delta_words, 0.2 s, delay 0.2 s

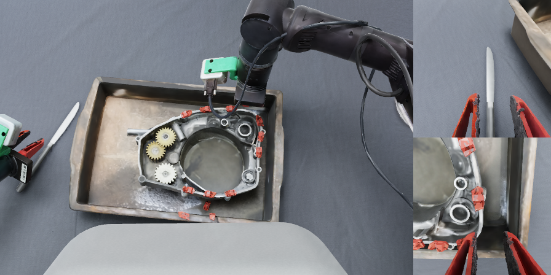R 109 752 347, -1 100 -7, 13 7 99, 21. L -304 803 272, 37 60 70, 88 1 -47, 30. Camera 885, 4 94 33, 100 -4 0

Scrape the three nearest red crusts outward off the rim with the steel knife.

R down 2 tipaway 0 open 1 L left 4 down 30 near 11 tipnear 1 open 1
